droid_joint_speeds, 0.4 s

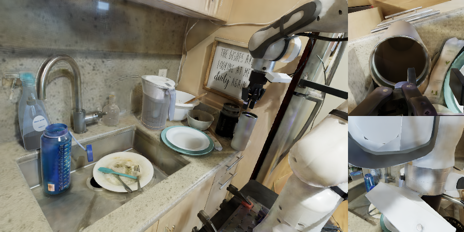R joints -14 -14 -30 -133 -8 121 -25, 329 -342 395, 0 0 -100, 26 97 0, 40. Camera 39 533 652, 58 -71 -40, -71 -68 17

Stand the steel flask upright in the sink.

[-0.01, 0.16, -0.02, -0.13, 0.08, 0.27, -0.06, 0.60]
